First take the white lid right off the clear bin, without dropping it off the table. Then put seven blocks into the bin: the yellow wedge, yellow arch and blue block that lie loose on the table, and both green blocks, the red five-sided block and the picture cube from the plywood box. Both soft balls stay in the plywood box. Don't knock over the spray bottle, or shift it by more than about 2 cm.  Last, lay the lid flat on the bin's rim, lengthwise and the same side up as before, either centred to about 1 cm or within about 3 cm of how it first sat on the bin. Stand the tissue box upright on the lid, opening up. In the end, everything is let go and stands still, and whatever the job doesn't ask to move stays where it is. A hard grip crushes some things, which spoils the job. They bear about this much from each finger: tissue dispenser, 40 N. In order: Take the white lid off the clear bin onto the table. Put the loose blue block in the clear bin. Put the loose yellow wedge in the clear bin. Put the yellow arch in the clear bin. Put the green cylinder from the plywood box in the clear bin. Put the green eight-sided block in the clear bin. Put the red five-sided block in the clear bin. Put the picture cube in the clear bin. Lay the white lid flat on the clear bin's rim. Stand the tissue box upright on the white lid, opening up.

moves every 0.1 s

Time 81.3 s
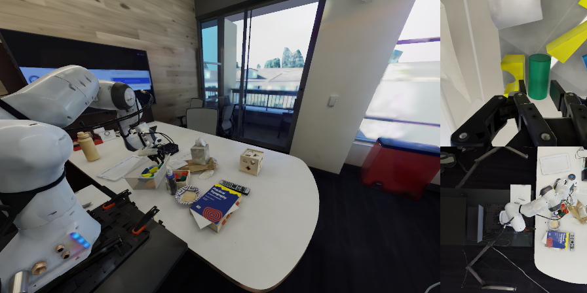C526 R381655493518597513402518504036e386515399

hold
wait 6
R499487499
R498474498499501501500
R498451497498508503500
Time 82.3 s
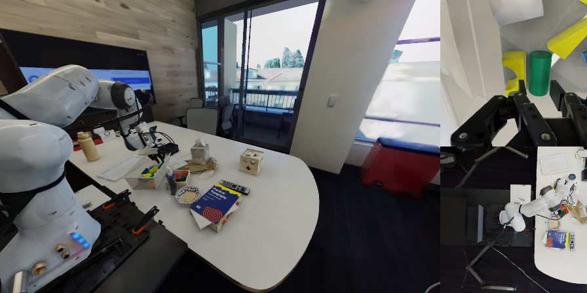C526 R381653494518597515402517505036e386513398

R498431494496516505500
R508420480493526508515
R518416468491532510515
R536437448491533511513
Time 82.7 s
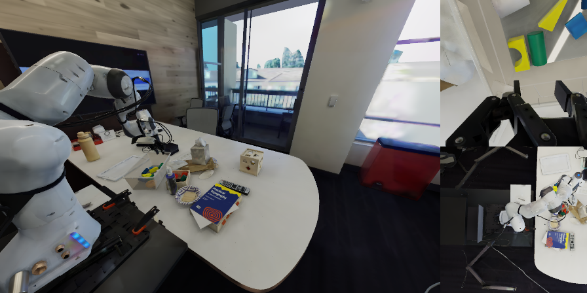C526 R384633496513599509405510528049e390502394

R550460433491532511500
R559486421491531511500
R561501417491529511500
R558506420492528511500
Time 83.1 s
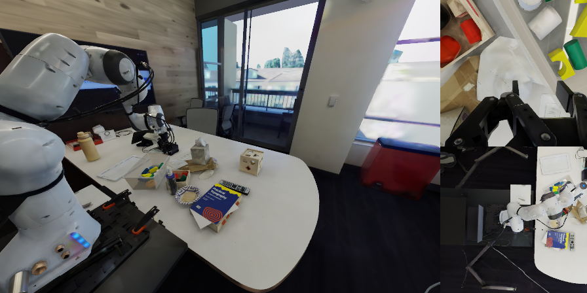C526 R404629479506600499417505556051e400491387

R554506424494528511500
R552504428495527510500
R551502431496526510500
R549503434497524509500
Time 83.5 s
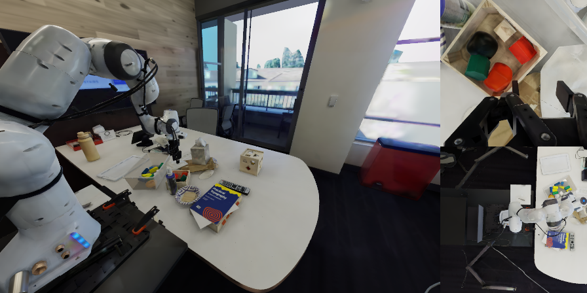C526 R424633460496600493436503576051e411487380

R548504438497522509500
R535507450497521509500
R523509461497521509500
R507505477499514507500
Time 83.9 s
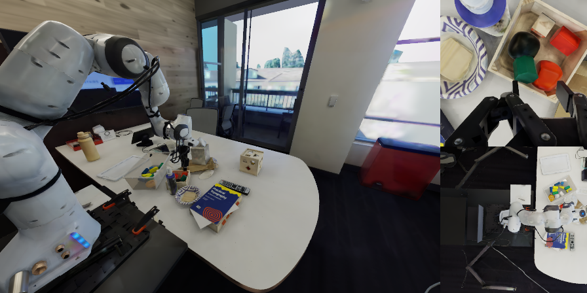C526 R439637446488599492455502589051e420486375

R495502489499508505500
R489500495500503503500
R487498498
R488498498
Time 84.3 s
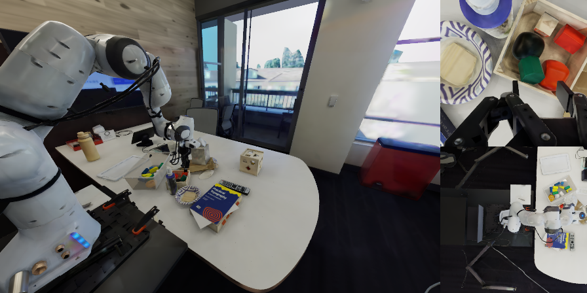C526 R440638444486599492458501591051e421487374

R489498498
R492498497
R495497498
R498497498
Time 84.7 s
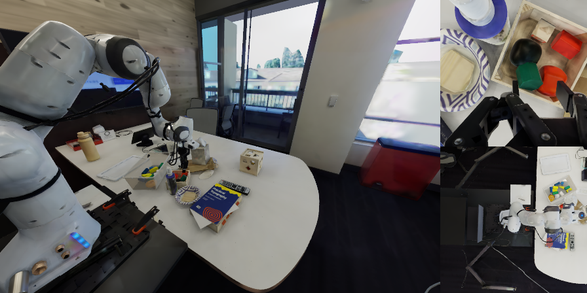C526 R437638444484598493460500592051e421487374

R500496498
R500496499
R501497499
hold
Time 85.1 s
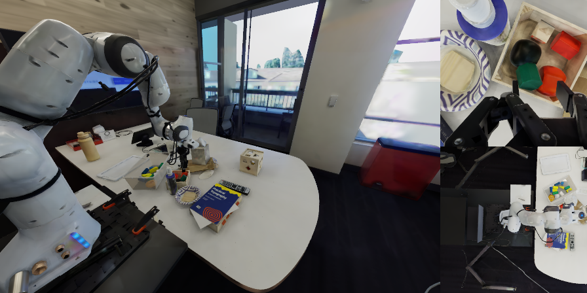C526 R437637444484598493460500592051e420486374

hold
hold
hold
hold
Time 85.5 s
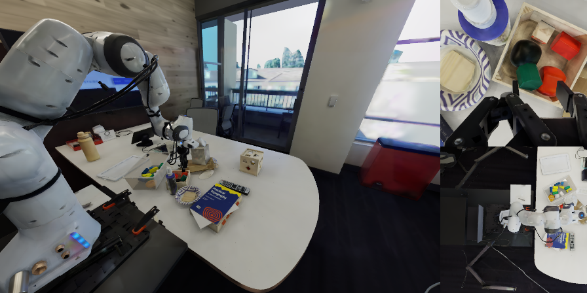C526 R437637444484598493459500591051e420486374

hold
R499512500498501500500
R498521500497503500500
R498522501497503500500
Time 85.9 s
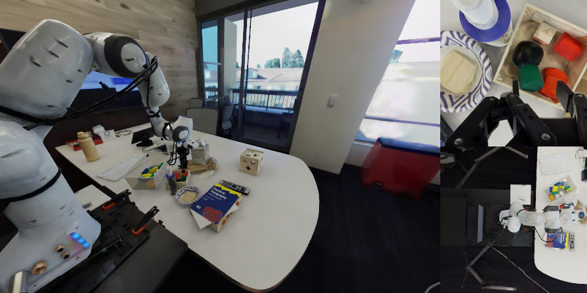C526 R436638443484598492459501591051e420486374

R497526503498503500500
R499526506499503500500
R500526507
R501523508
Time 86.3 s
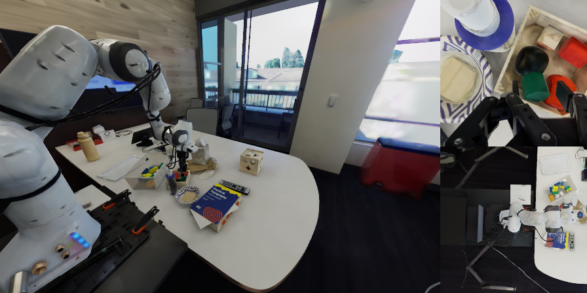C526 R435644441483598490459502591051e421489377

R501521508
R501518508
R501517507
R501517507
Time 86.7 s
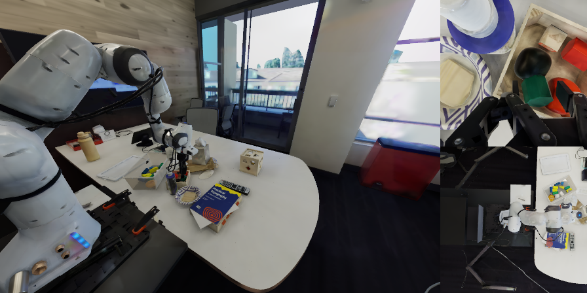C526 R434647441483598490459502591051e421492378

R501517506
R501515507
R502512508
R502510508
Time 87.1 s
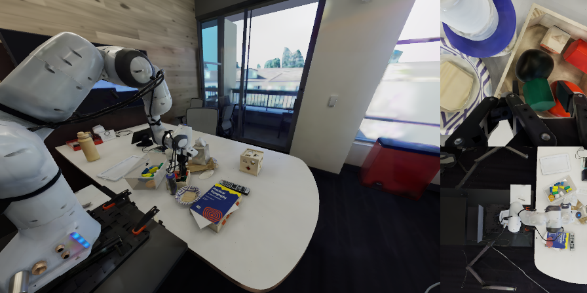C526 R434649440483598490459502591051e421493379

R503508509
R503508508
R502508508
R502507507
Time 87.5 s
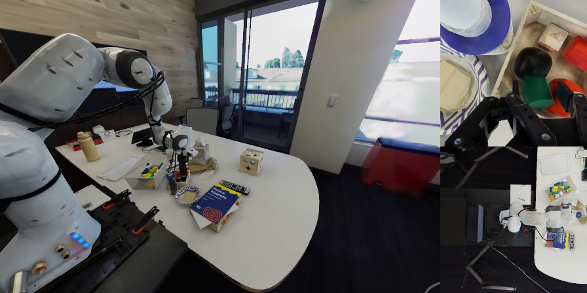C526 R434650441483598491461502592051e422494379

R501506505
R501503502
hold
R501499499
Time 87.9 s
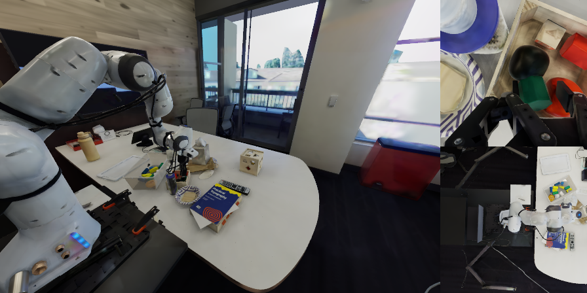C526 R434652443483598491462502592051e422496380

R501498499
R501498498
R500498498
R500498498
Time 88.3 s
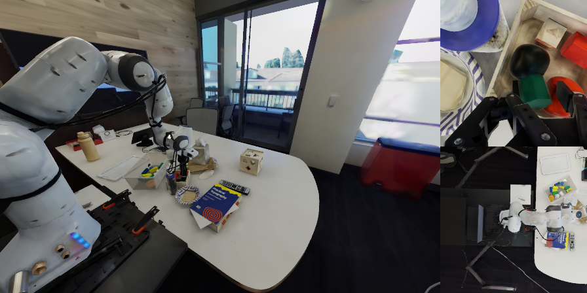C526 R435651443484598491462502592051e422496380

R500498498
R500498498
R500498498
R500498498
R500498498
R499498499
R499498499
R499498499
R499498498
R499499498
R499499498
R499499498
R499499498
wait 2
R500500499500500500470
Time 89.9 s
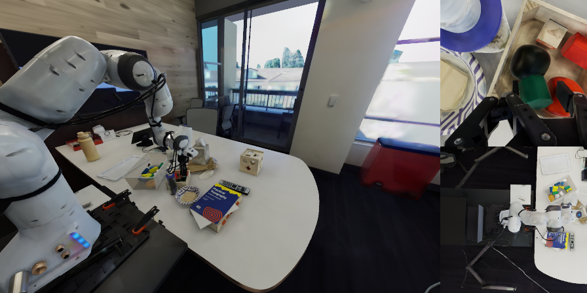C526 R435651442484598491461502592050e422495380

R500500500500500500470
R500500500500500500472
R500500500500500500483
R500500500500500500487
